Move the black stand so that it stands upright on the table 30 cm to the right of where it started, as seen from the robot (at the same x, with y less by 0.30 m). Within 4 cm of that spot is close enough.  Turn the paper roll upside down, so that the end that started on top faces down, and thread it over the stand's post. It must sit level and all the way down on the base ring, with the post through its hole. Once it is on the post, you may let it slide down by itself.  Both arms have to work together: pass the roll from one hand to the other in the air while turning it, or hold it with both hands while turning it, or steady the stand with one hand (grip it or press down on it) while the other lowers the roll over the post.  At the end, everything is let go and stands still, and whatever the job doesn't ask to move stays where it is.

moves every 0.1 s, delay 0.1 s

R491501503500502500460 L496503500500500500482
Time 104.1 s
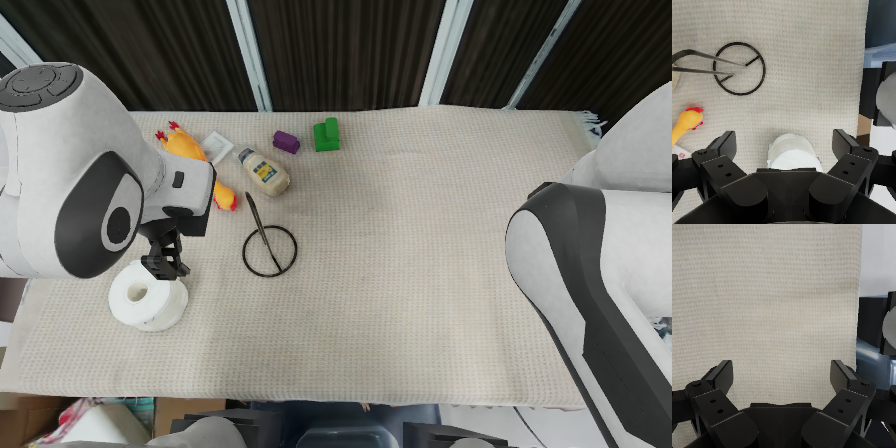C566 R569638298502600502493502400085e557557179 L440642306501600497496497400085e434556190

R482501505500505500460 L492507501500500500482
R461502512499509500460 L482514502500499500485
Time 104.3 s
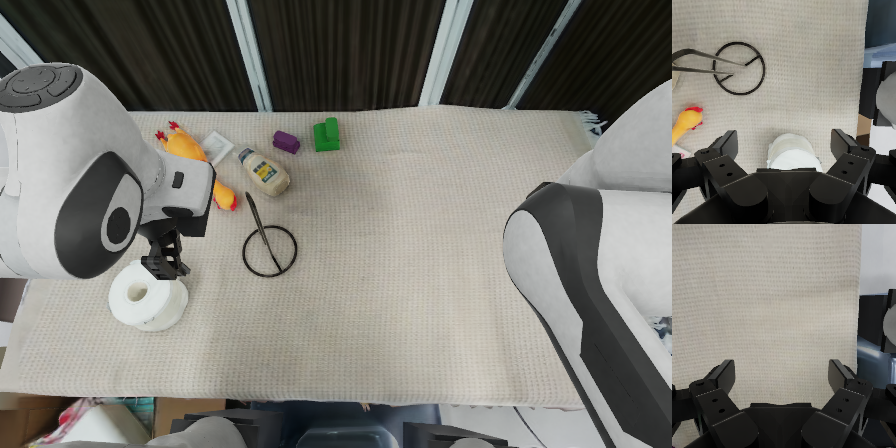C566 R567638299502600502491502400077e557556179 L440643306501600497497497400078e434556190

R449503516499512501467 L476519503501499500494
R439504520499514501476 L471523503
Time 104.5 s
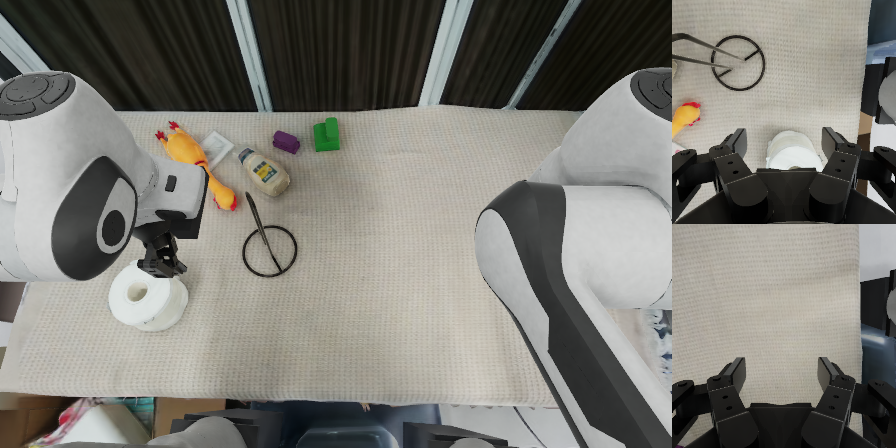C566 R558638301502600501483501401059e557555182 L436646306501600497498498400067e434556191

R440504519499515501485 L471523502501499501500
R439503519499515501494 L471523502
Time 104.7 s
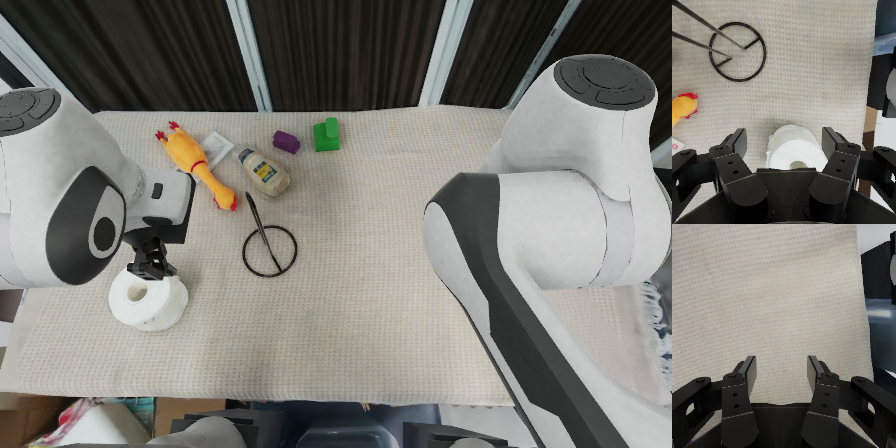C566 R546639305501600500473501404042e556553188 L430651307501600498498498400067e434555192

R439503520499516501500 L472522503
R439503520499516501500 L472523503500499500500
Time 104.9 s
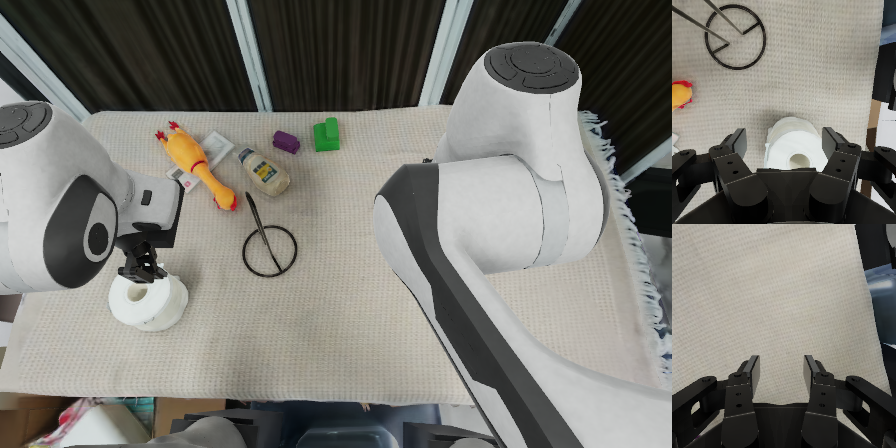C566 R533640309500600500462500408039e554551194 L424655307500600498499498400067e434554195

R439503520499515500500 L471523503
R439503520499515500500 L471523503501499500500
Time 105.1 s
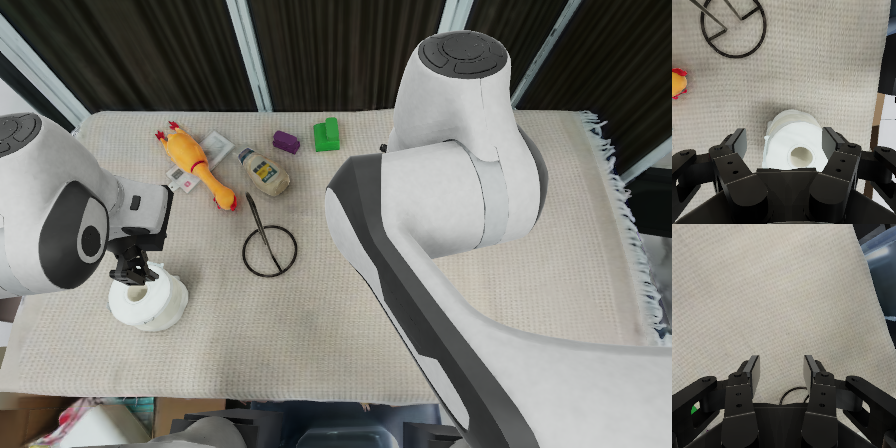C566 R520641313499600499451499413039e552550201 L418660308501600498500498400067e434552199

R439503520499515501500 L471523503
R440504520499515501500 L471523503501499501500
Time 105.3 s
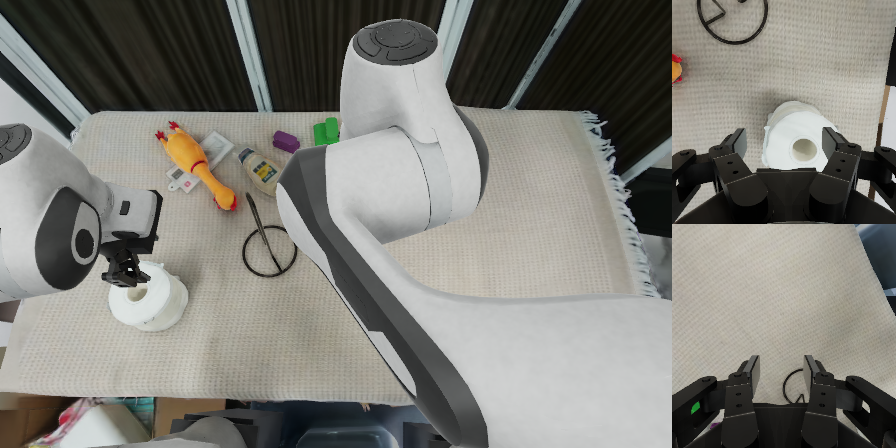C566 R507641317499600499441498419039e551549210 L412665308501600499501499400067e434551203

R440504520499515500500 L471523503
R439503520499515500500 L474523503
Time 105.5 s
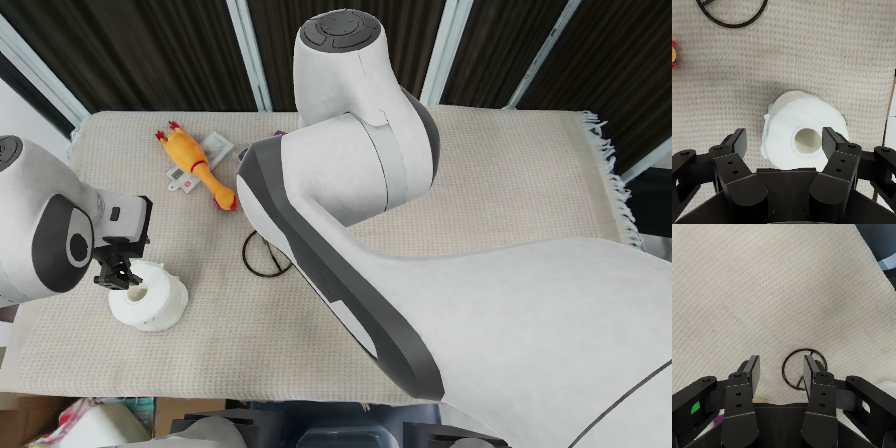C566 R494642321497600498433497426039e550549219 L407670309500600499502499400067e433550208

R439503521499515500500 L475523502500499500500
R443503520499515500500 L484522502
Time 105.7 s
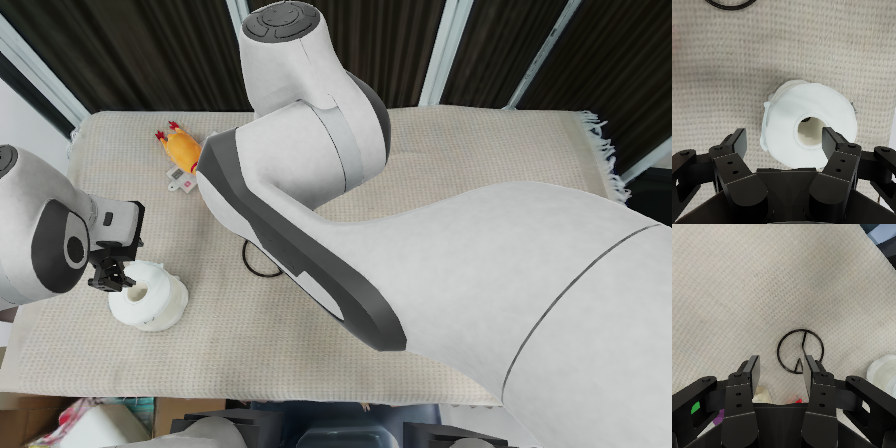C566 R481643325497600498425496434039e549550230 L401674309500600500502500400067e432549213

R444503518499514500500 L490521502
R460501514500510500500 L497515501
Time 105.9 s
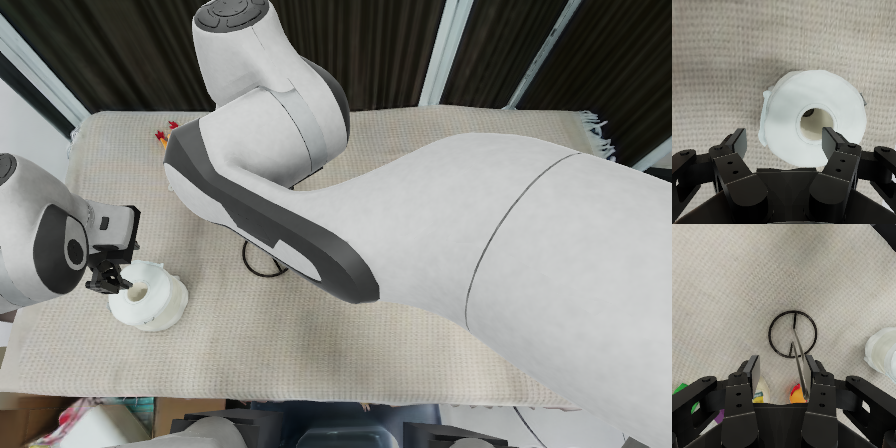C566 R469644329496600498418495443039e547553241 L398679309500600499503499400067e431548219

R474500510500506499500 L499511501
R491500504500503499500 L501504501
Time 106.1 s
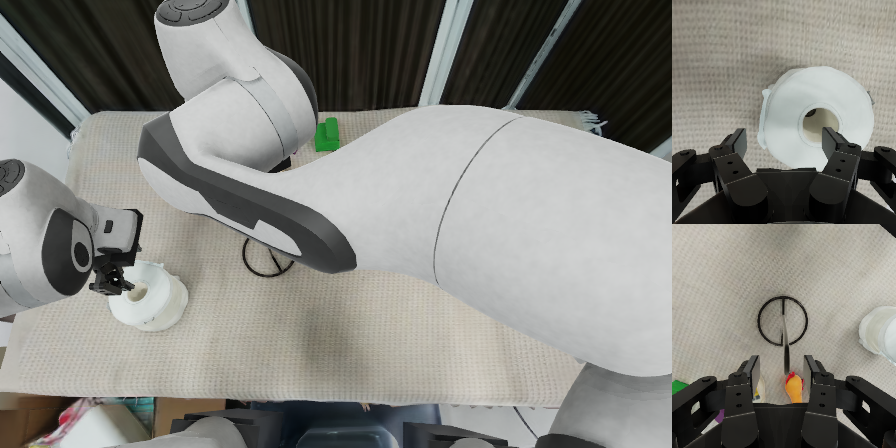C566 R461644332496600498414495449039e546556248 L398682309500600499503499400067e430548222

R497500501 L501502501
hold
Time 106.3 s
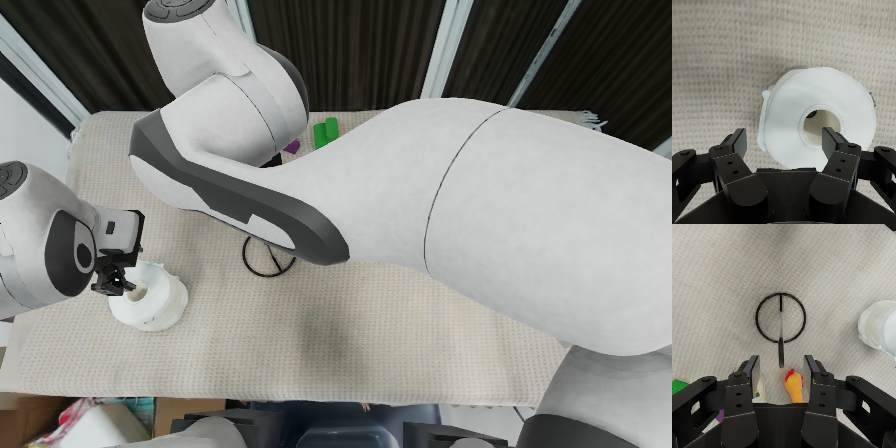C566 R459644332496600498414495450039e545557250 L398682309500600499503500400067e430548222

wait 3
R501504500 L500505500
R501507500 L500509500
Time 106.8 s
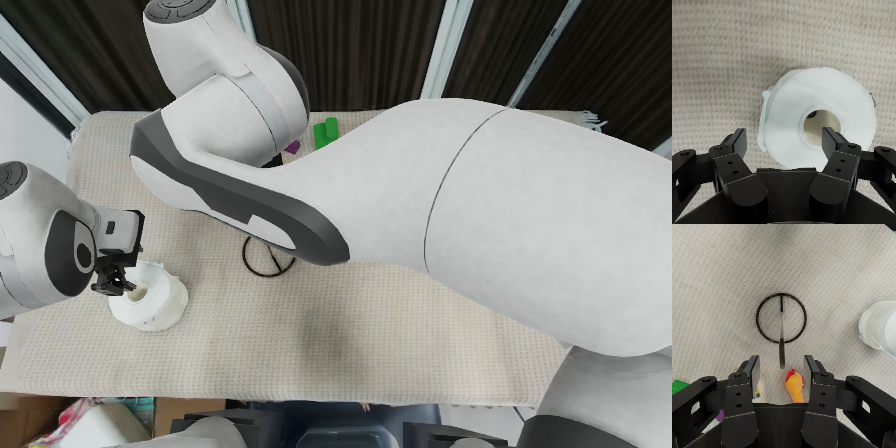C566 R460644332496600498414496450039e545557250 L398683309500600500503500400067e430548223

R500518500 L500519500
R498525500500499501500 L500526500
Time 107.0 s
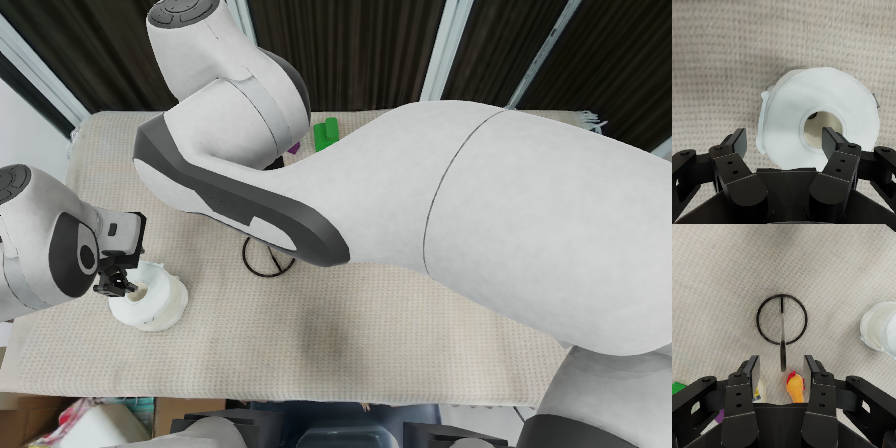C566 R460646332496600498414496450039e545557250 L398685309500600499503499400067e429548225

R498528500 L500528500
R498524501 L500525501
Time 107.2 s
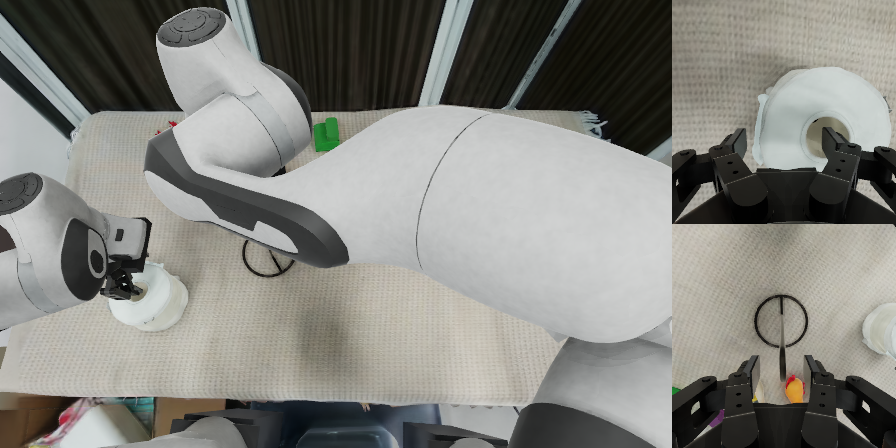C566 R460652332496600497414495449039e545558251 L398691309500600499503499400067e429549231

R499514501500500500460 L500514502501500499460
R498508501500500500460 L500508501501500499460
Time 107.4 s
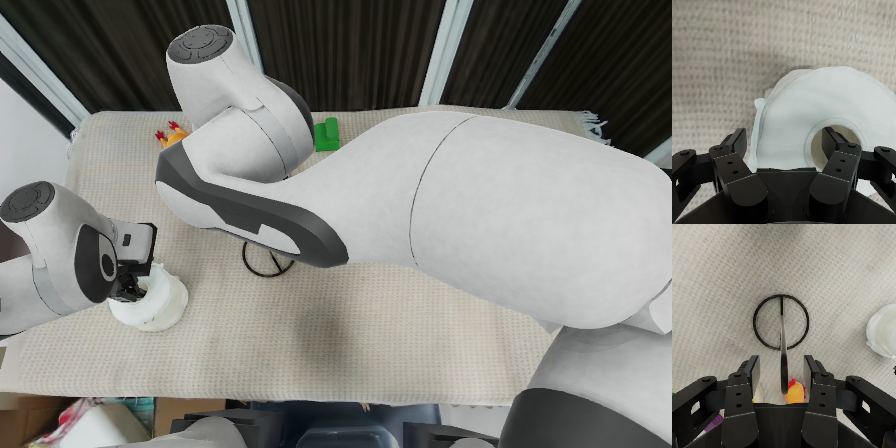C566 R460656332496600497414495449038e545559253 L398695309500600500503500400066e428549236

R499502501500500500464 L500502500500500500460
R499501501500500500473 L500501500500500500460
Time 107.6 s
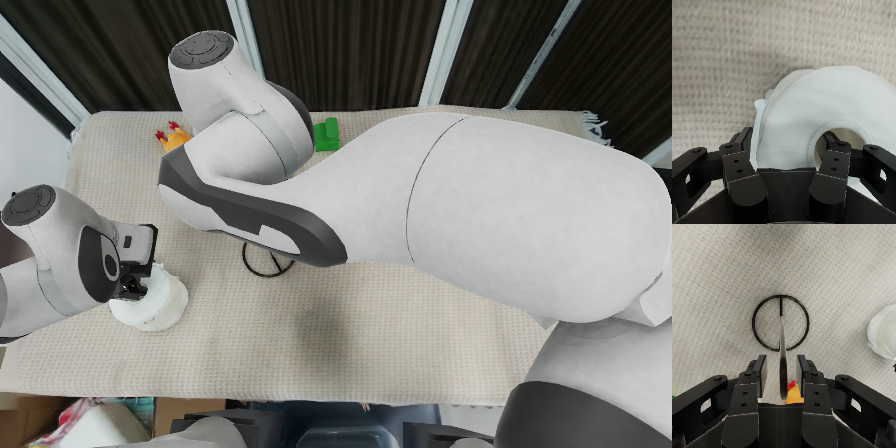C566 R460657332496600497414495449022e544559253 L398697309501600500503500400051e428549238

R499501501500500500482 L500500500500500500460
R499501501500500500491e496500498 L500500500500500500462
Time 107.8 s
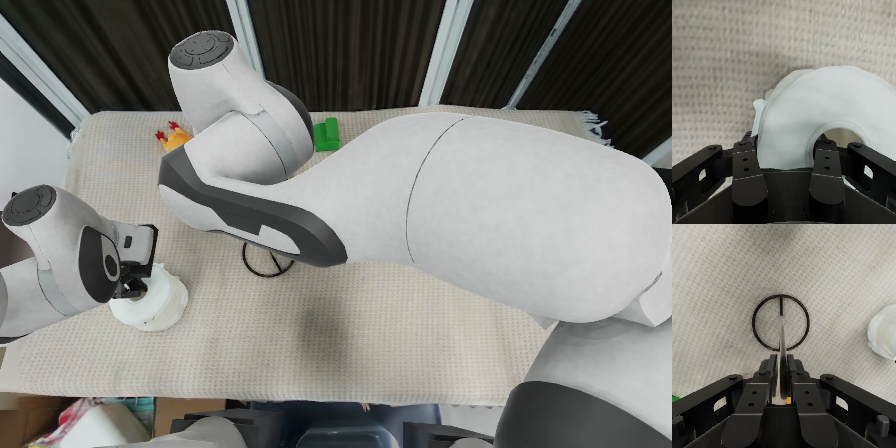C566 R460657332496600497414495449007e544559253 L398697309501600500503500400036e428549238

R499500501500500500495e496500498 L500500500500500500467
R499500500500500500495 L500500500500500500467
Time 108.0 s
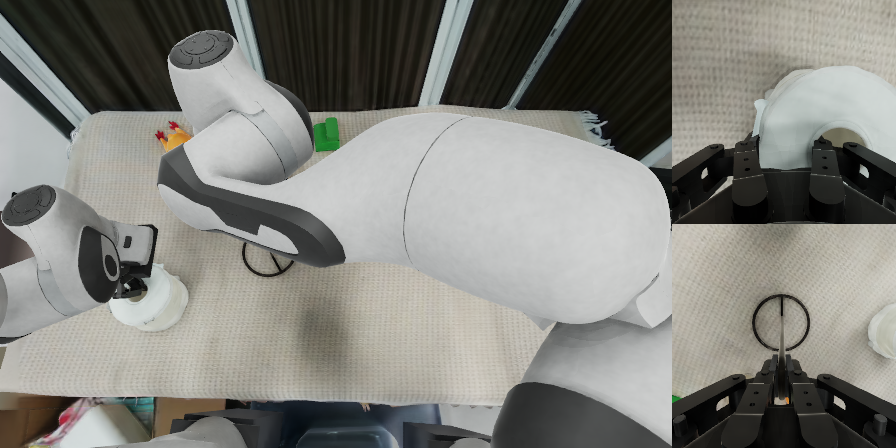C566 R460658332496600497414495449005e544559253 L398697309501600500503500400033e428549238

R500500500500501500495 L500500500500500500467
hold
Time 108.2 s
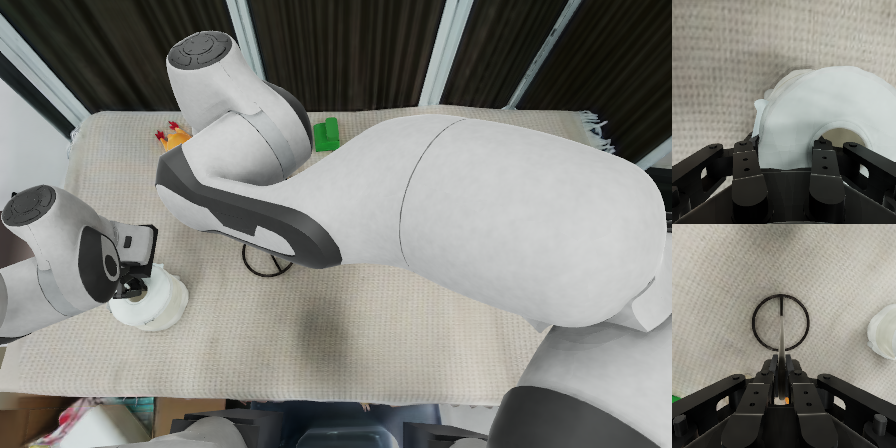C566 R459658332496600497414495449005e543559253 L398697309501600500503500400033e428549238

hold
hold
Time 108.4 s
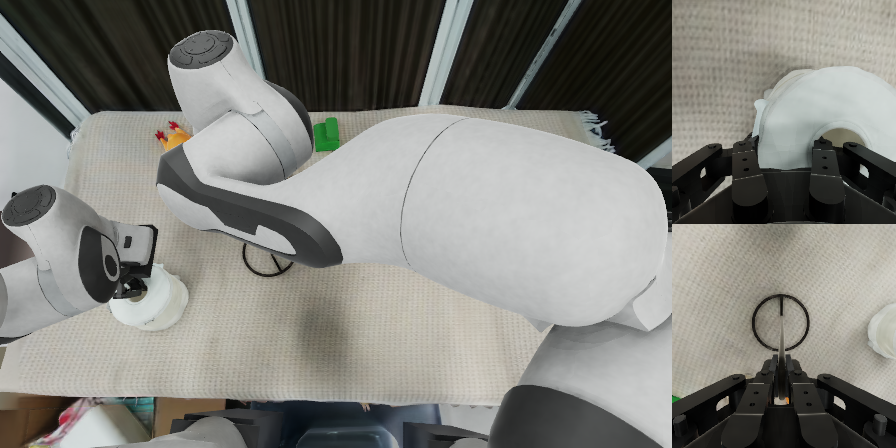C566 R460658332496600497414495450005e544559253 L398697309501600500503500400033e428549238

hold
hold
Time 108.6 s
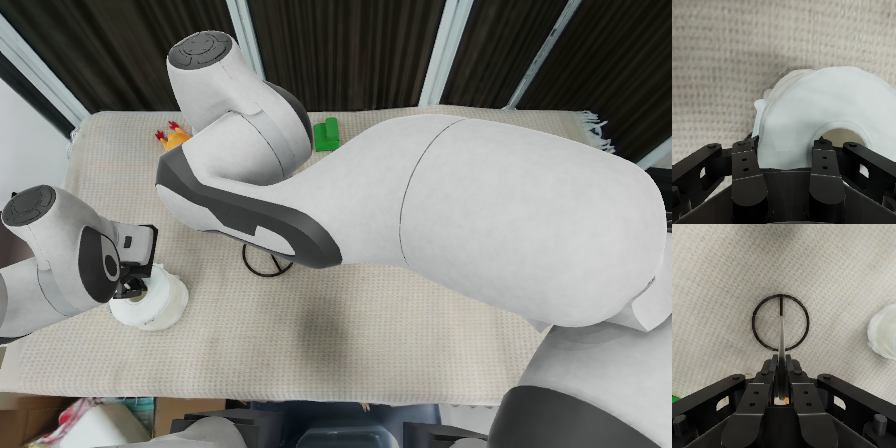C566 R459658332496600497414495450005e543559253 L398697309501600500503500400032e428549238

hold
hold
